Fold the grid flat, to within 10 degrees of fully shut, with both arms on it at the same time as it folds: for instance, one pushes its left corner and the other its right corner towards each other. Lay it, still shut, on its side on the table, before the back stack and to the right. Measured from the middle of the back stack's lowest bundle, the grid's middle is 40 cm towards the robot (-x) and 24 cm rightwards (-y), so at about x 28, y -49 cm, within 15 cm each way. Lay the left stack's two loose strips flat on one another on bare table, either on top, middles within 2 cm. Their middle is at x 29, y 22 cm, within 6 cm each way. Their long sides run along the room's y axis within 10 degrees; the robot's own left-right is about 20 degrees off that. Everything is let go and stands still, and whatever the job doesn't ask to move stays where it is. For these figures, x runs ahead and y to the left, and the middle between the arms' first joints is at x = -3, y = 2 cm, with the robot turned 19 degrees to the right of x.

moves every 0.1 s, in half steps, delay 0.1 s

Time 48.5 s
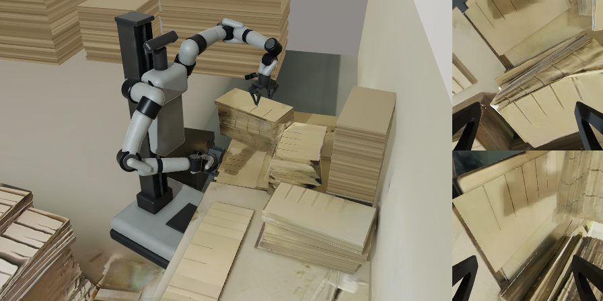C534 R495805673540561568529421554089e404749600 L544738701500600500574500567089e500672757

hold
hold
hold
hold
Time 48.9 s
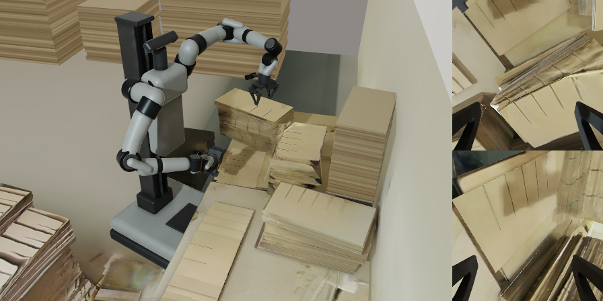C534 R495805673540561568529421554089e404749600 L544738701500600500574500567089e500672757

hold
hold
hold
hold
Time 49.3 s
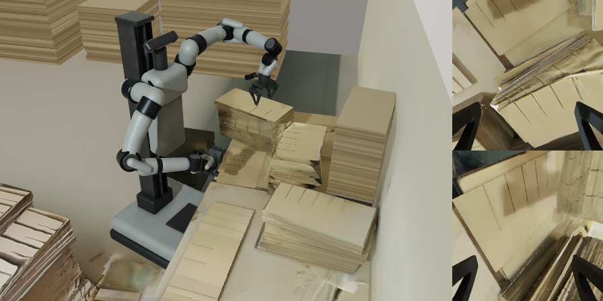C534 R495805673540561568529421554089e404749600 L544738701500600500574500567089e500672757

done
